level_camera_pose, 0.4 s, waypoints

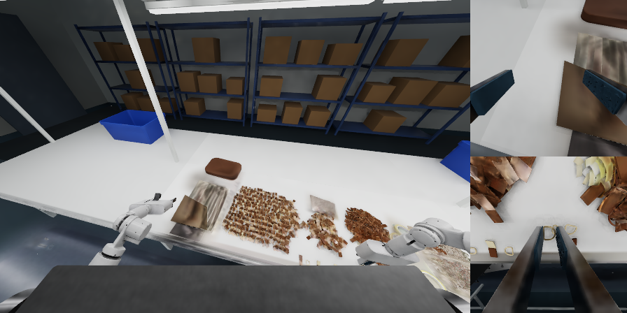R 614 787 170, -1 100 1, 98 1 -22, 16. L -415 701 451, -2 69 73, 100 3 0, 94. Base. Camera 830, 0 63 78, 100 0 0
R654697292499600501598501478016 L396675363498569573600503500094 B500500500

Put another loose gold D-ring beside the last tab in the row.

R651702280500600501594501467010 B500500498
